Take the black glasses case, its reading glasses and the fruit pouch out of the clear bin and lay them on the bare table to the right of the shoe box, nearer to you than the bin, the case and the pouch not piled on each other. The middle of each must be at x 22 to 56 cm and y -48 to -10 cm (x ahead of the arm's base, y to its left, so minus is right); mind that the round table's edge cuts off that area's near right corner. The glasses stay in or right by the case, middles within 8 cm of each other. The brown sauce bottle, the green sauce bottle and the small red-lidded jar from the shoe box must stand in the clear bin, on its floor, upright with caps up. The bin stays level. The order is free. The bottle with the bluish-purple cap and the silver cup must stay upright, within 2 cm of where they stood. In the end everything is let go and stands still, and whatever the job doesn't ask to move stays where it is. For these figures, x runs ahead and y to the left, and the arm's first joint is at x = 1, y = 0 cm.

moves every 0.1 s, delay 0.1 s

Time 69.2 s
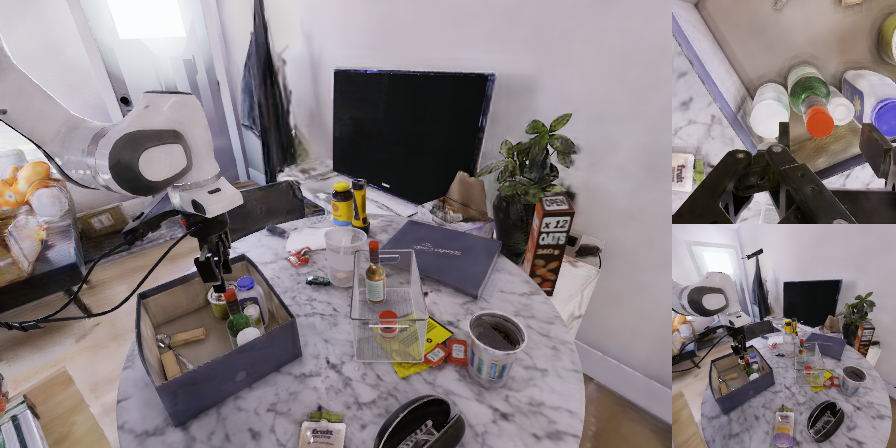C529 R440601377500600500492500600055e396462295

R502501503
R502501503
R502501502
R502501502
R502501501
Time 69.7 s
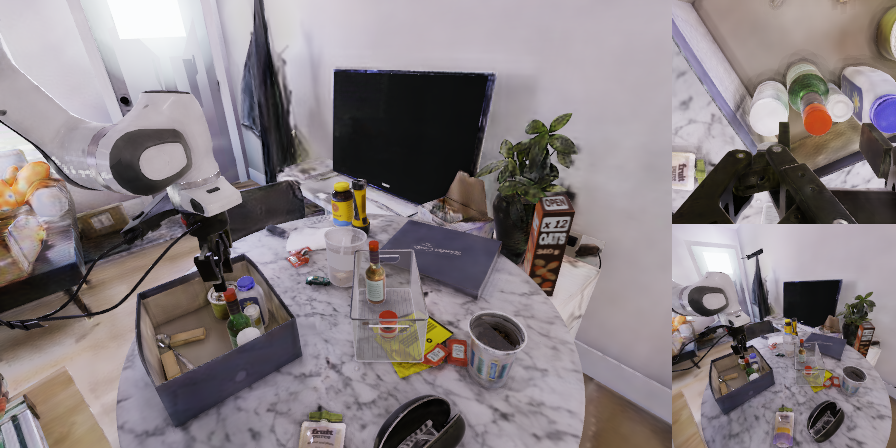C529 R440601377501600500493500600055e397462295

hold
hold
hold
hold
hold
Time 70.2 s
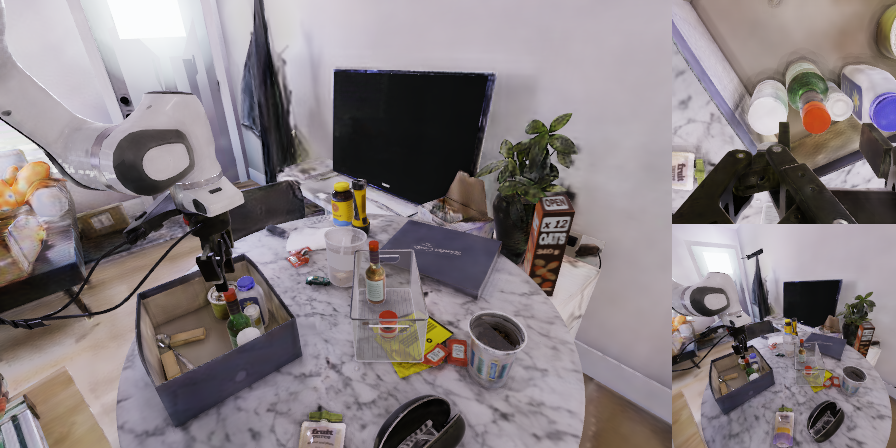C529 R440601377500600499494501600055e397462297

hold
R500506500
R501514500
R501524500
R501532500
R501533499
R500531498
R500520498
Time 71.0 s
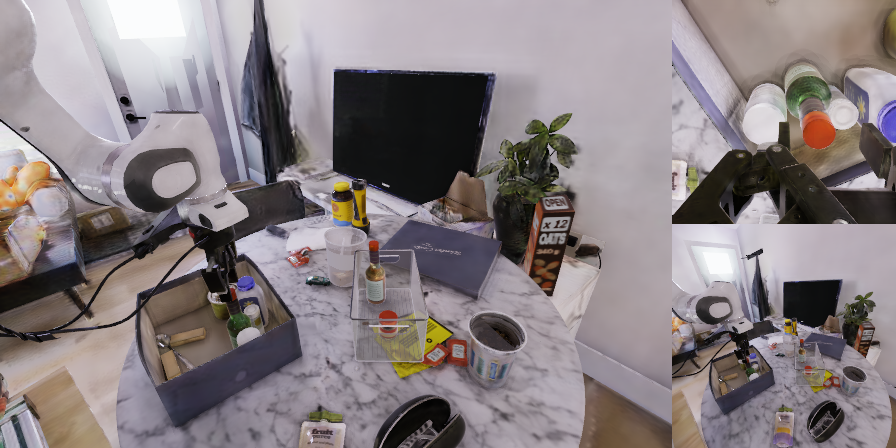C529 R441609378500600499493501600055e400464302

R500511499
R501503499501500500460
R501500500501500500460
R501499499501500500460
R501499499501500500460
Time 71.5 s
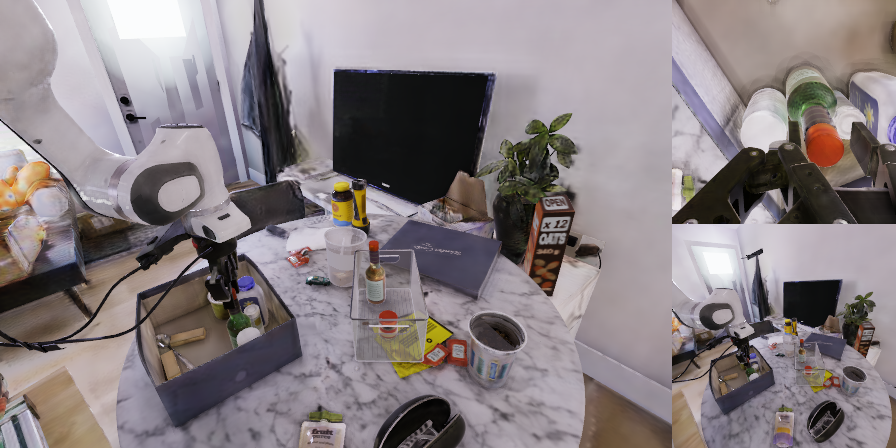C529 R441613378500600499493501600037e402465306

R501499499501500500468
R500499499501500500476
R500499499501500500476
R500499499501500500476
hold
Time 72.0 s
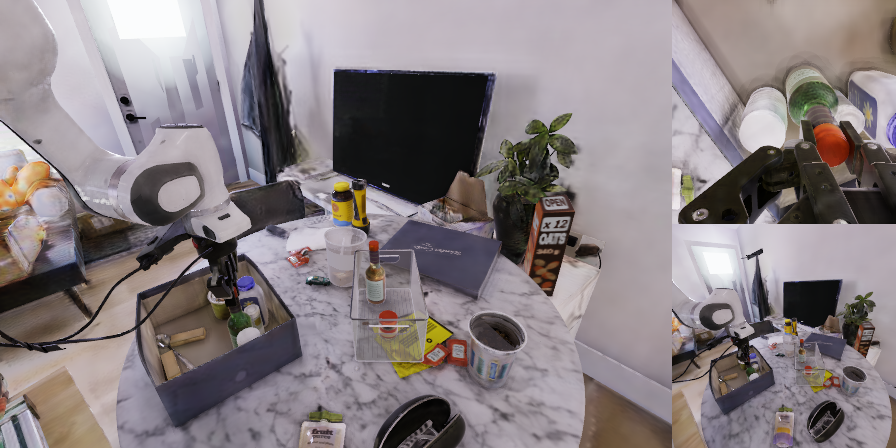C529 R441613378500600499493501600024e402465306

R499499498
R499499498
R499499498
R496493497
R494487495
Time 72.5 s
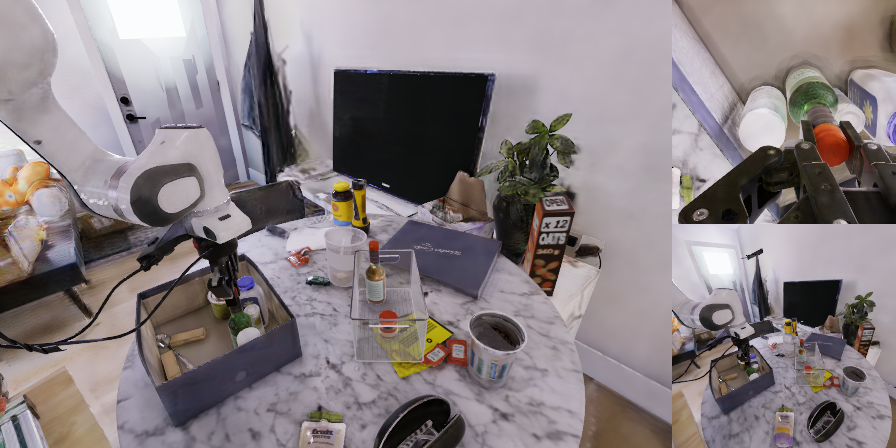C529 R441613378501600500493500600024e402465305

R491468494
R489449493
R490426495
R492409496
R497400497
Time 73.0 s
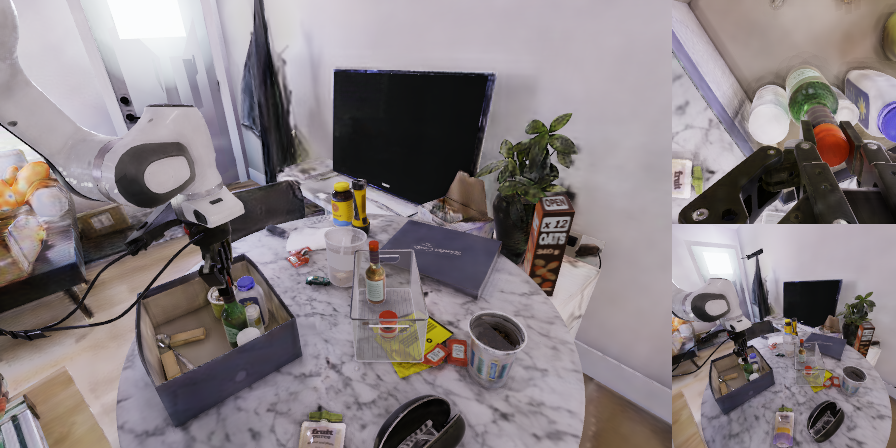C529 R440602377500600500493500600024e397462296

R501397499
R524416506
R546436512
R568465519
R582488523497500502490
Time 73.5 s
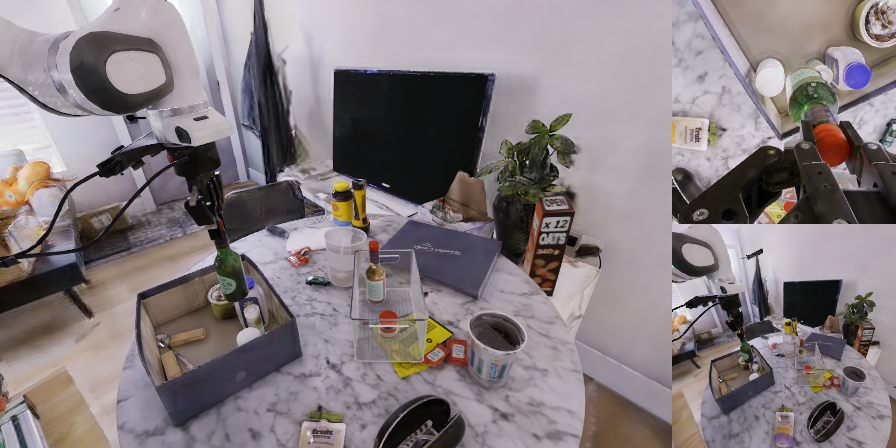C529 R446571377502600503493497600024e389461280

R589503528496500502490
R592510532495500502490
R592511535495500502490
R592510537496500502490
R591508537497499502490
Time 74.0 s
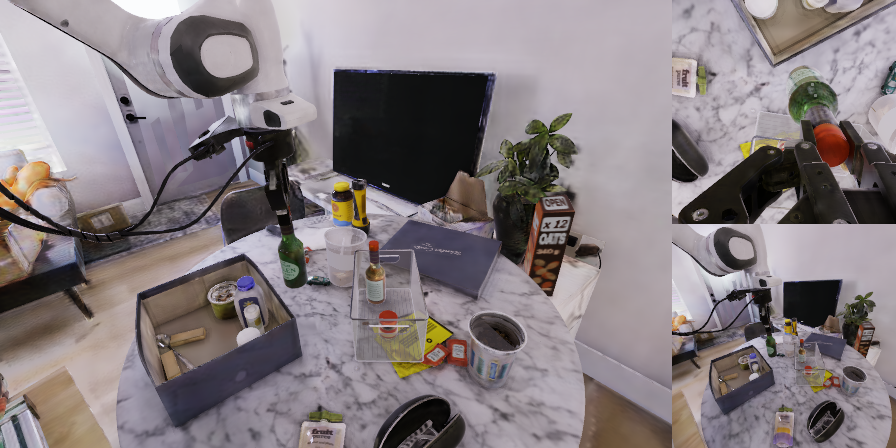C529 R477571383502600503493498600024e402463296

R591507537497499502490
R592506537497499502490
R592506537497500502490
R585506535497500502490
R578507534497500502490
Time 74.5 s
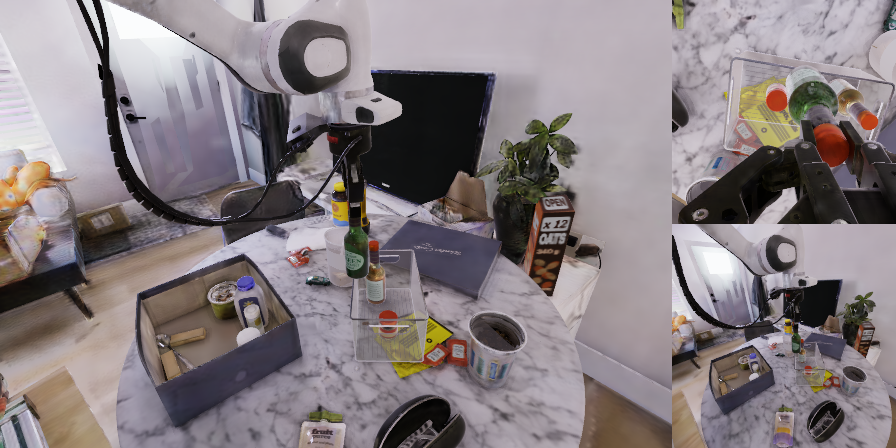C529 R509573391501600502493498600024e420473314

R560506529497499501490
R544504525
R526501519
R513498515
R505496511
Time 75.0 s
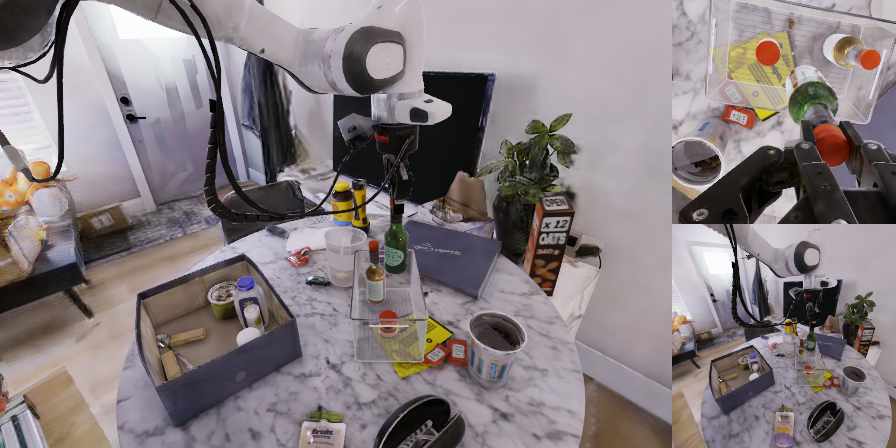C529 R528576397501600501493499600024e433486324

R502495509
R500496507
R501497507
R502498506
R502498504
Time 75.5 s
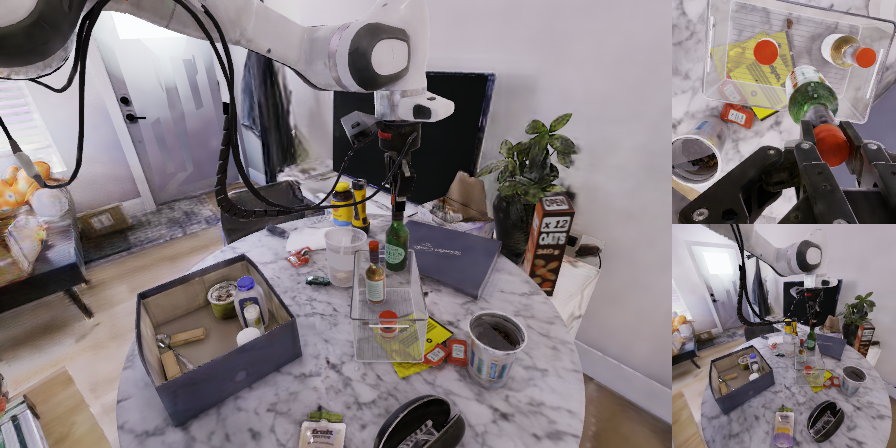C529 R529575398500600500492500600024e434488326

R501498502
hold
hold
hold
hold
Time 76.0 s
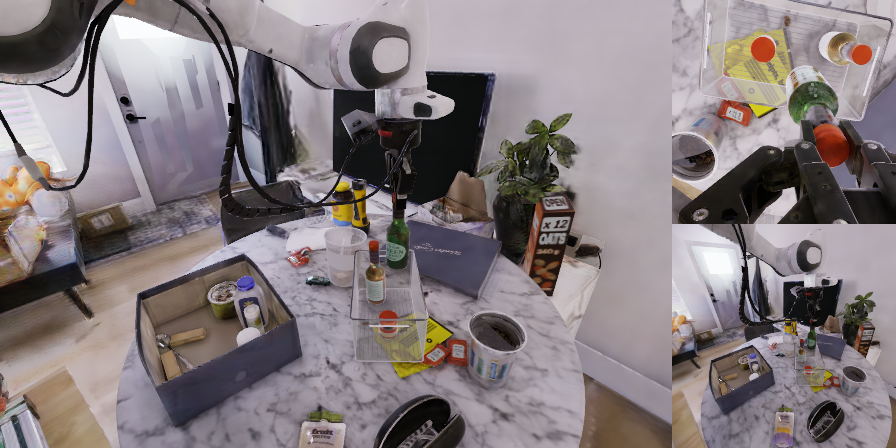C529 R529575400500600499492501600024e435489327

hold
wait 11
R499506500
R500511500
R501527502
R503541503
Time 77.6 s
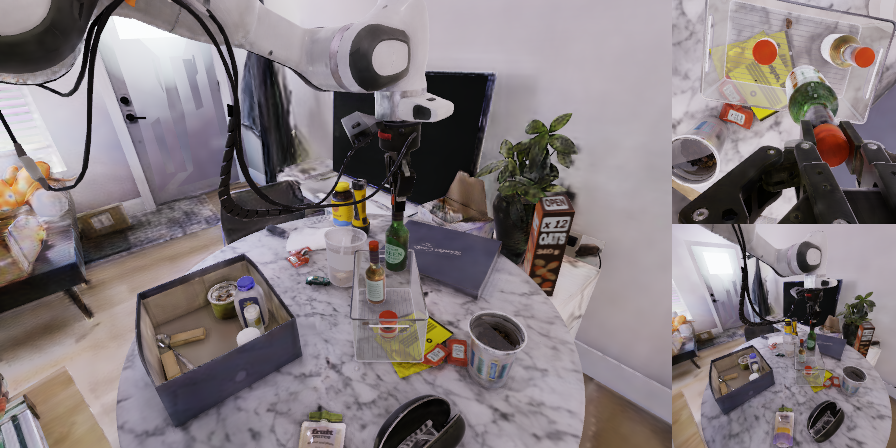C529 R528577399499600499493501600024e435490327

R505556505
R506567505
R506568506
R505565506
R505550507
